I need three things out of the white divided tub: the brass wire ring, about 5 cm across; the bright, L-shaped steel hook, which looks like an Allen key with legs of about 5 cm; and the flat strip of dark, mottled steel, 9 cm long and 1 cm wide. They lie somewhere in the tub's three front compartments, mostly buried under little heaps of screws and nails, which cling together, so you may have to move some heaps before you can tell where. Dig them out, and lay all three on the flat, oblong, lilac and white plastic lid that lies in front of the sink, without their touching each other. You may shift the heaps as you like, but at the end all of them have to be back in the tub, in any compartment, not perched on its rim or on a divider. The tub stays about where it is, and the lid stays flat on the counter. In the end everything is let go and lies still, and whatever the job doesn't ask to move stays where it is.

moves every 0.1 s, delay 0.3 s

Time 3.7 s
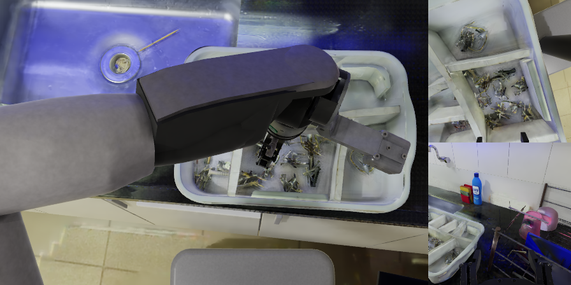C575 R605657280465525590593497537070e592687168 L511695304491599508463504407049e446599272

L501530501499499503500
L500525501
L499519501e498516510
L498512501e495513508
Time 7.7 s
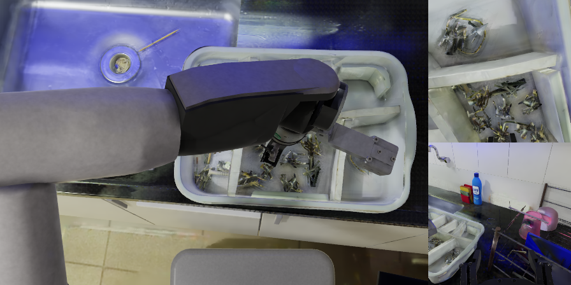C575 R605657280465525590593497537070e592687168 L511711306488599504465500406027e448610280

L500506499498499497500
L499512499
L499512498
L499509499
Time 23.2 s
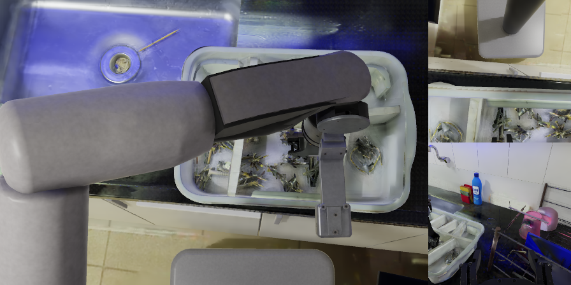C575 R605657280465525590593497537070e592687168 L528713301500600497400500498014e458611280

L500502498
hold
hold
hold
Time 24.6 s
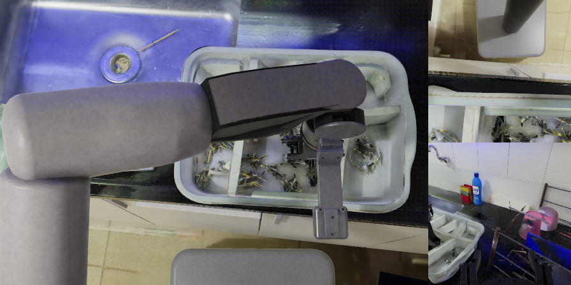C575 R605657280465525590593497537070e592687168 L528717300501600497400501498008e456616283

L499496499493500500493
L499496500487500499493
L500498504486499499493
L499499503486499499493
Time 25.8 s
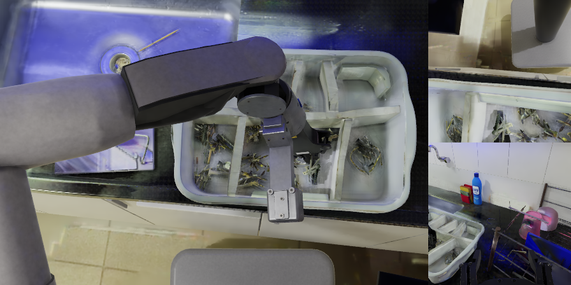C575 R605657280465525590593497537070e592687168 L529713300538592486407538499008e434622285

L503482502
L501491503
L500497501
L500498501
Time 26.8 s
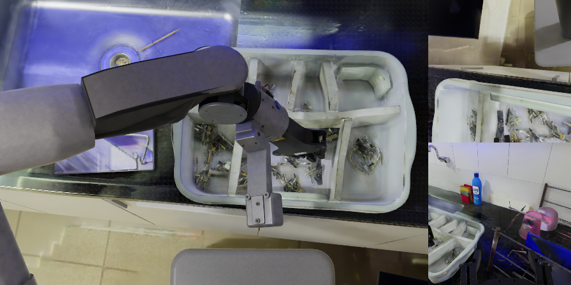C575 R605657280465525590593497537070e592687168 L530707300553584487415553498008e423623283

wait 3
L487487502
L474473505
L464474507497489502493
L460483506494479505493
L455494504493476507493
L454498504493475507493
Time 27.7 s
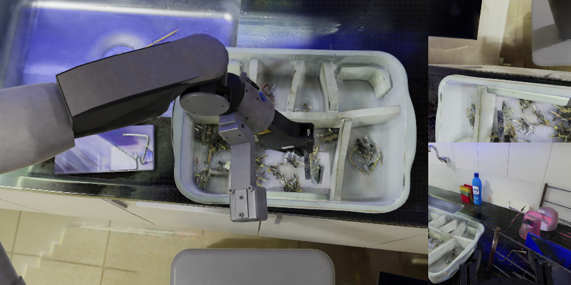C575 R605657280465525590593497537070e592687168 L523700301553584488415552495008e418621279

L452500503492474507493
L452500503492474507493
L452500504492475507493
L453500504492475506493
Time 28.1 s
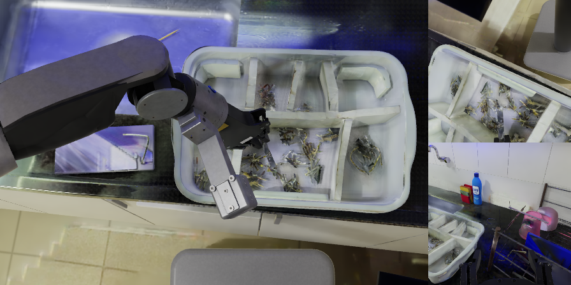C575 R605657280465525590593497537070e592687168 L505698304547588497418542460008e405616270

L453500504493474506493
L453500503493474507493
L454500503492474507493
L454501504492474506493
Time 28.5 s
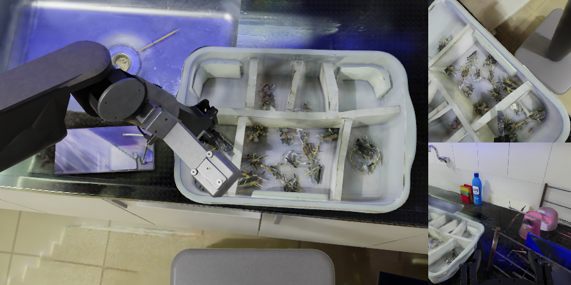C575 R605657280465525590593497537070e592687168 L485698307537593503437528428008e396615260

L449506505493476506493e483512482
L445511506494478505493e482517483
L443518506494479504493
L440522506493481505493
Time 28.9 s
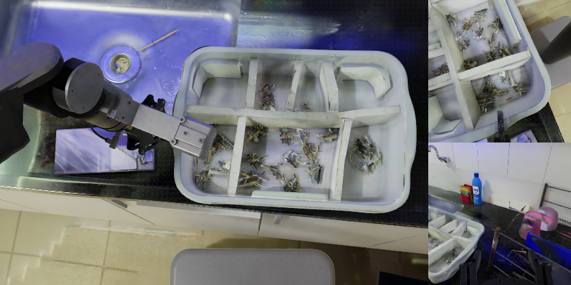C575 R605657280465525590593497537070e592687168 L466699309526597504466513407008e389616252

L439523506493481505493
L439523507494480504493e488522488
L464522503497488502493e491522494
L490522499499496500493
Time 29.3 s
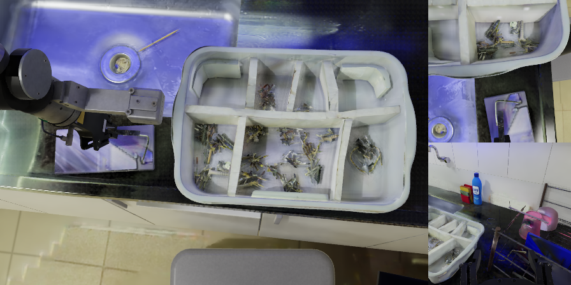C575 R605657280465525590593497537070e592687168 L442706312517598502493503400008e383622246

L501513498
L501506498
L501502499
hold
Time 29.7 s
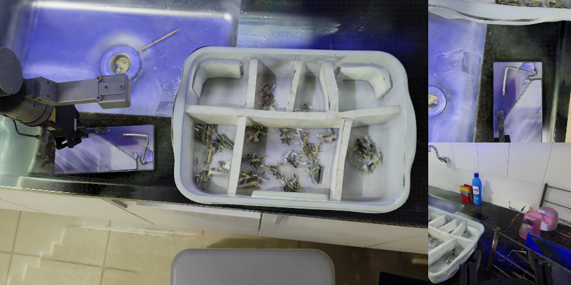C575 R605657280465525590593497537070e592687168 L429713314514599501507500400008e380628244

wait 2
L499505499
L498508499
L498506499499499500514
L499503499499499500511
L499501500500499500508
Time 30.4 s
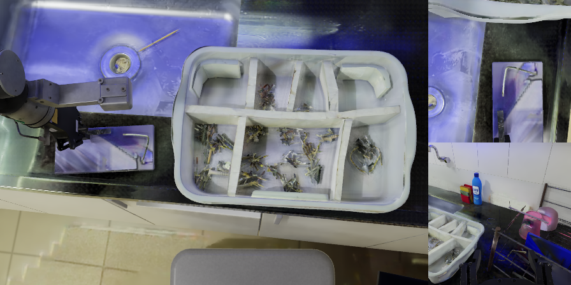C575 R605657280465525590593497537070e592687168 L429715314514599501507500400008e380629244

hold
hold
hold
L500493500
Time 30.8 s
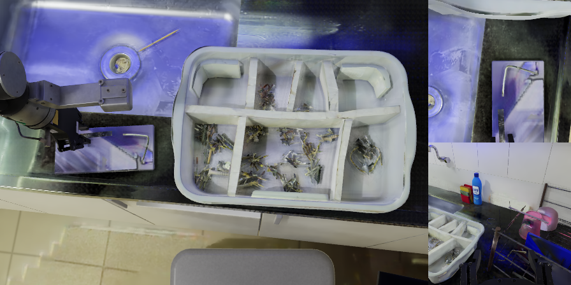C575 R605657280465525590593497537070e592687168 L429716314514599501507500400018e380629244

L500486500
L516475500500501500506e501498502
L532468498501502499506e505492508
L551472495501504499500
L558477494501505499500
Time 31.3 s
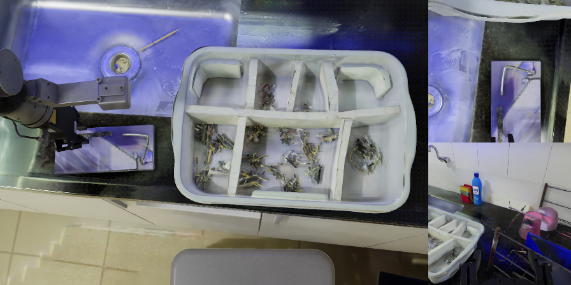C575 R605657280465525590593497537070e592687168 L430712313514599500508499400019e381628245

L562481494500506499500
L561485493500505500500
L563490492500505500500
L564494491500507498500e533483532
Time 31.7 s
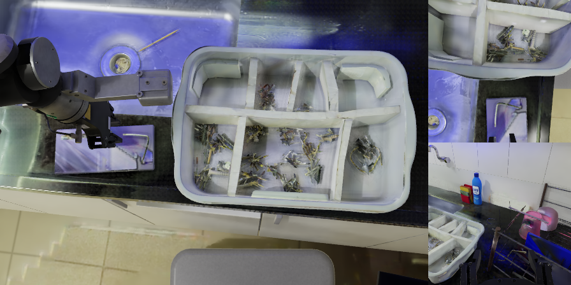C575 R605657280465525590593497537070e592687168 L450702311516599499504499400023e386623251

L564499491499508498500e537485532
L561499494500507499500
L563500494500507498500
L565501492499507498500
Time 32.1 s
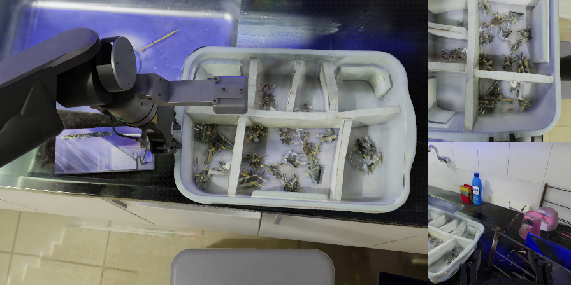C575 R605657280465525590593497537070e592687168 L476698307518598497497498400023e397618263

L565501492499506498500e550495526
L565500492500506498500e553493521
L564499494501507499500
L565499493500507498500
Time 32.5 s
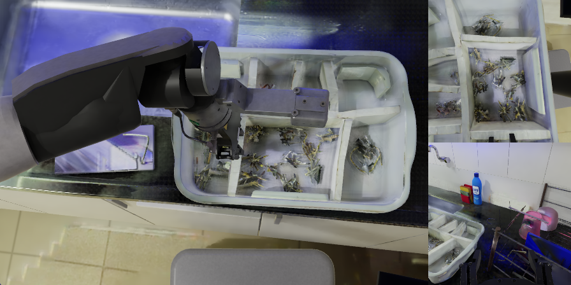C575 R605657280465525590593497537070e592687168 L501698303521598494488497401023e414616275

L565501492499507497500
L565502492499506497500e558502506
L555514492499505498500e551507505
L542526495501503500500
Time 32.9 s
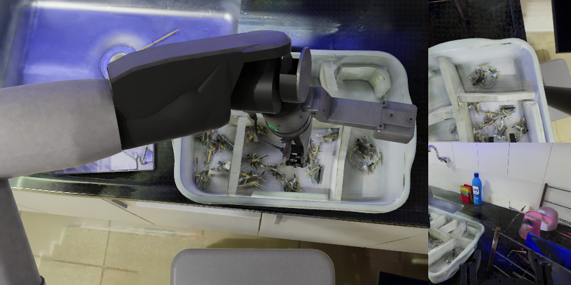C575 R605657280465525590593497537070e592687168 L527698300523597493479497402023e436615282

L521520497
L507508497
hold
hold
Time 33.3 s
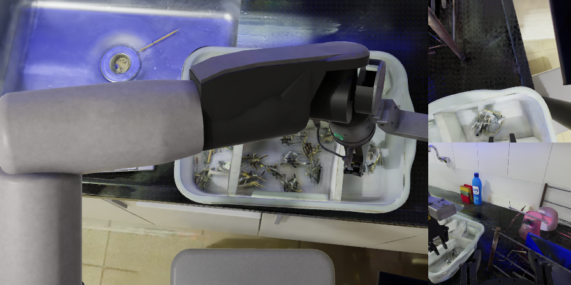C575 R605657280465525590593497537070e592687168 L547704296524597490473497404023e453619284

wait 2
L503513500
L507526499
L506526496
L505519496
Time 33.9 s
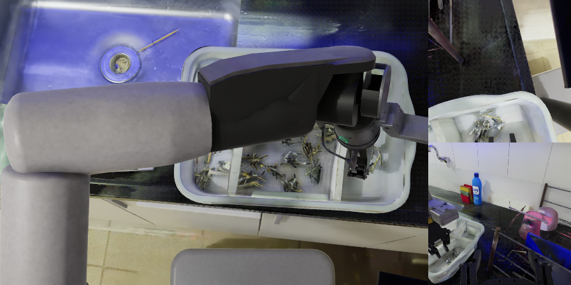C575 R605657280465525590593497537070e592687168 L548705297524597491473497404023e455620285

L504511499
L502508499
L501504500
Le498505502
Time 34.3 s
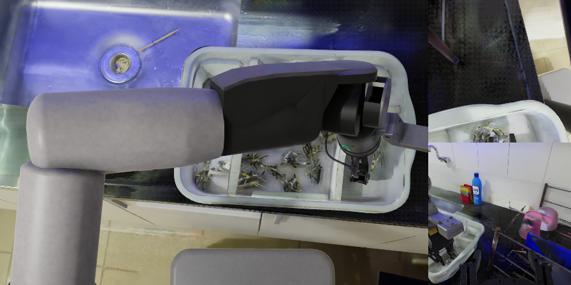C575 R605657280465525590593497537070e592687168 L550714296524597490473497404023e458625286

hold
hold
hold
hold
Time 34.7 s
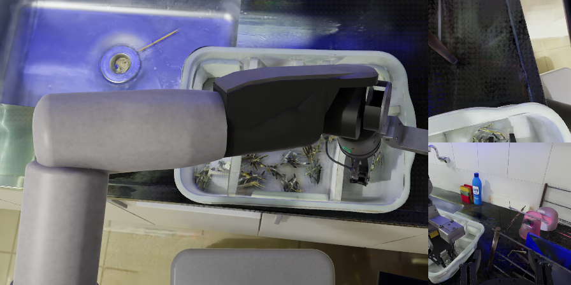C575 R605657280465525590593497537070e592687168 L550716296524597491473497404023e458627286

L500501500
L501503500
L501503500500500500494
L501502500500500500494
L500503499500500500479
L500503499500500500482
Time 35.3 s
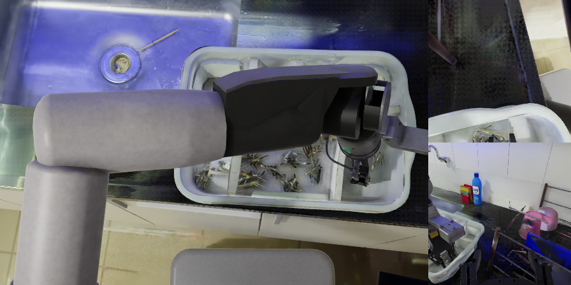C575 R605657280465525590593497537070e592687168 L551716295524596490473497404022e458628286

L500502499500501500484
L500502499500501500484
L499502499500500500484
L499503499
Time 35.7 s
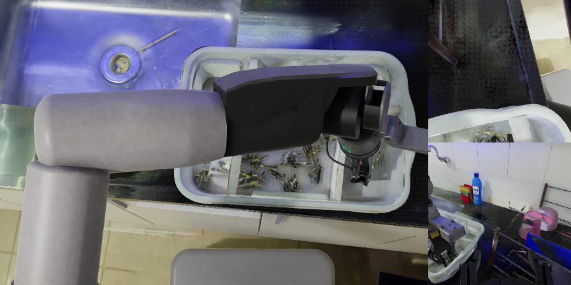C575 R605657280465525590593497537070e592687168 L551716296525596490473497404017e458628287

L499502499
L499502499
L499502499
L499502499
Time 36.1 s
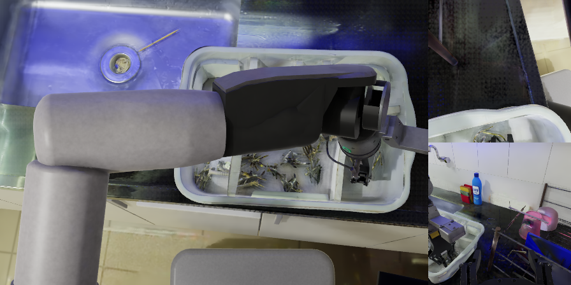C575 R605657280465525590593497537070e592687168 L551716296525596490473497404016e458628287

L499502499
L499502499
L499502499
L499502499
L499502499
L499502499
L499502499
L499502499
L499502499
L497495500
L496489500
L497488487491502503490
L499491473481503505490
L502499484488502503490
L503505498
L502504500500500499514e498508503
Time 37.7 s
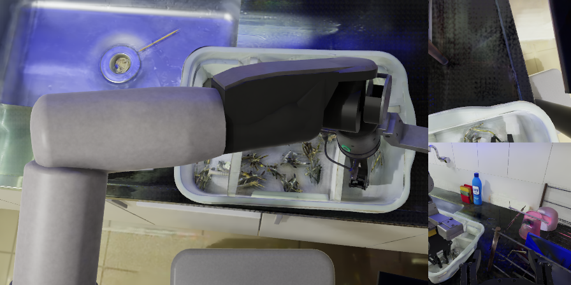C575 R605657280465525590593497537070e592687168 L549713291521596479472486405016e458627286

L501502500500500499508e498506502
L501499499500500499506
hold
hold
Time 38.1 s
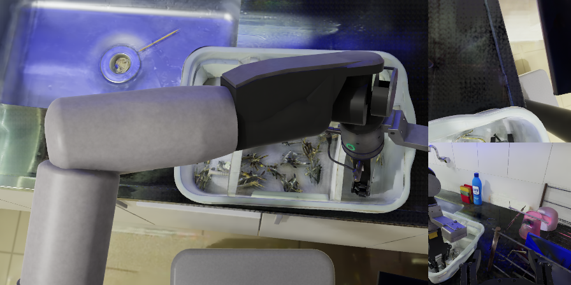C575 R605657280465525590593497537070e592687168 L550715288519594474471480406021e461628286

hold
L500495500
L499491502
L498489504
L498489505
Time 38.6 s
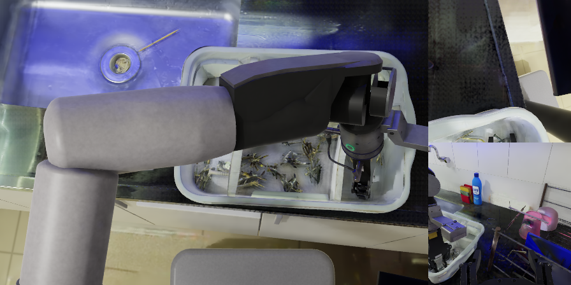C575 R605657280465525590593497537070e592687168 L550715288520594474471480406024e461628286

L499491516511500500486
L500494527521501499486
L500496516514502499491e493497500
L499498503503501500500e496502501
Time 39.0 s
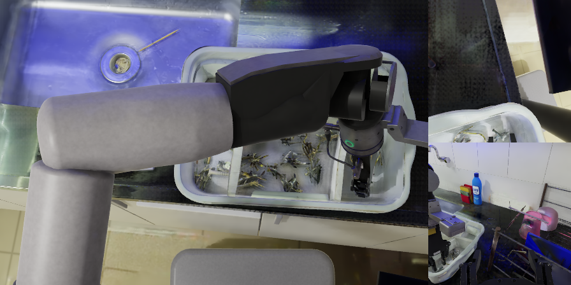C575 R605657280465525590593497537070e592687168 L549711290520595476471482406022e460626286

hold
hold
hold
hold
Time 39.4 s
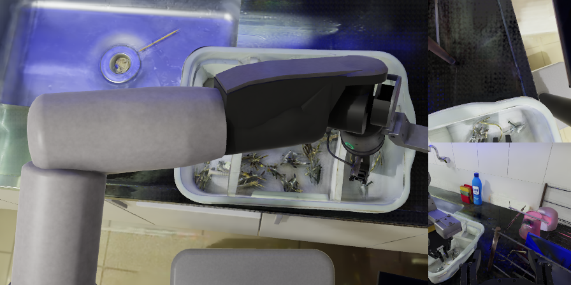C575 R605657280465525590593497537070e592687168 L549710295520597490469497405011e458625286

L501509500
L502519500501502500500
L502518499
L501510498
L502505500
L501506500
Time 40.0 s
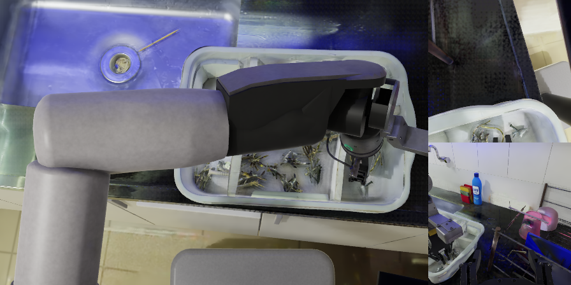C575 R605657280465525590593497537070e592687168 L549714295520597490468497405011e459627286

L501505500500500500490
L501504500500500501490
L500503500
L499502499e499505501
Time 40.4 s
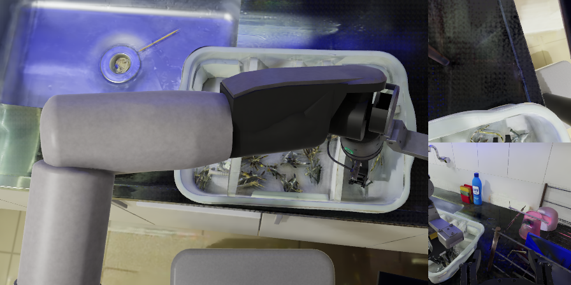C575 R605657280465525590593497537070e592687168 L550716295520597490468497405007e460628286

L499502499e498505501
L499502498
L499499499
L499496499
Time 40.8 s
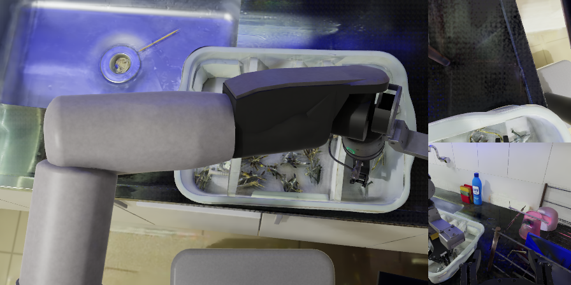C575 R605657280465525590593497537070e592687168 L550717295520598491468498405003e460629286

L499494499
L500491500
L500485500
L500479501
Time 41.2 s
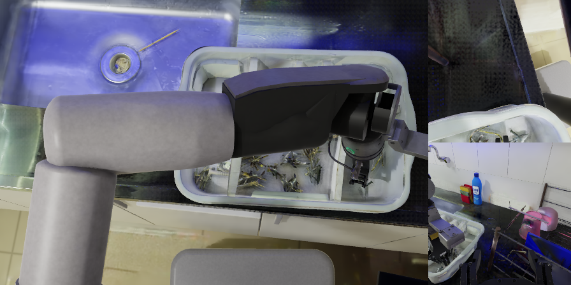C575 R605657280465525590593497537070e592687168 L550716295520598490468497405003e460629286

L501476502
L501476501
L500485502
L500493502
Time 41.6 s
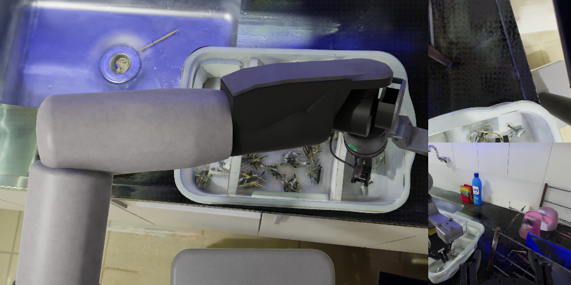C575 R605657280465525590593497537070e592687168 L550711295519598490468496405003e460626286

L500498501
L500498501
L500498501
hold
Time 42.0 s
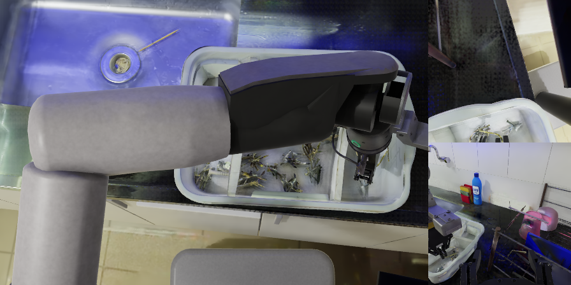C575 R605657280465525590593497537070e592687168 L550706295520598490468497405003e459623285

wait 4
L490484502
L480467503
L460471506501498499497
L443485504501497499497
L433496501500497500497
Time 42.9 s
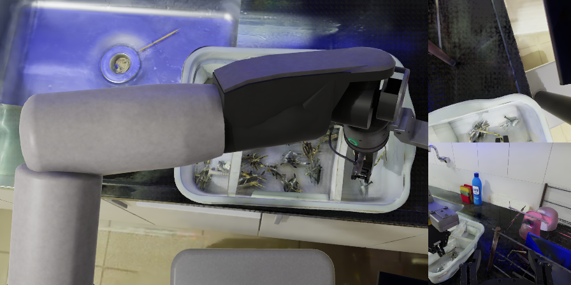C575 R605657280465525590593497537070e592687168 L547702295519598490468496405003e455621284

L434499500500497500497e441485483
L434500501e444486478
L432500502500497501497
L433501501500496500497
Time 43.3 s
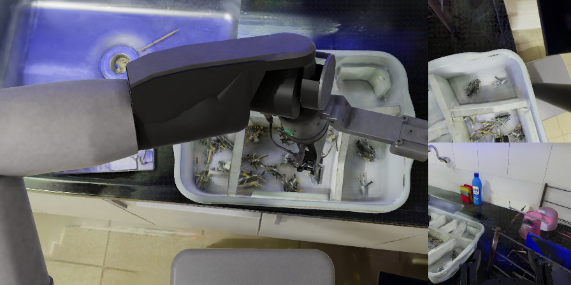C575 R605657280465525590593497537070e592687168 L525696297521597491471497404003e434615282

L434501500500497500497
L434500500499497500497
L434500501499497500498
L434502501500496500498
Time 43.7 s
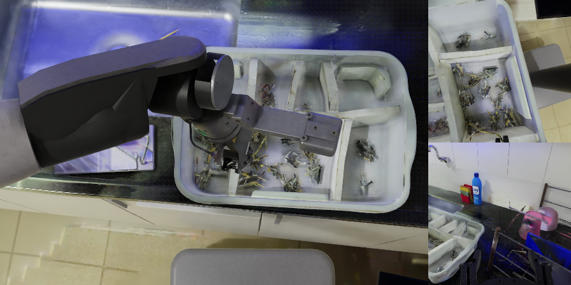C575 R605657280465525590593497537070e592687168 L498696298521598492474498403003e412612271

L435503500500496500498
L438513500500497499498
L441522501
L444531498499498499498
